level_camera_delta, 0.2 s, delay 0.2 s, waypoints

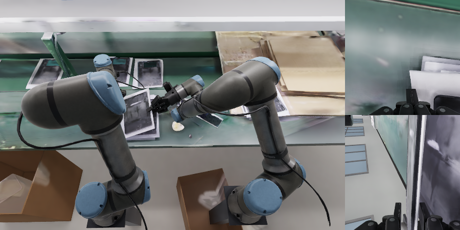R -127 857 564, -86 29 -42, 30 95 5, 26. L -326 910 665, 0 100 0, 98 0 18, 0. Camera 941, -1 85 53, 100 1 0

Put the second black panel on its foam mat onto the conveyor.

R495501499501500499474 L500500500500500500499
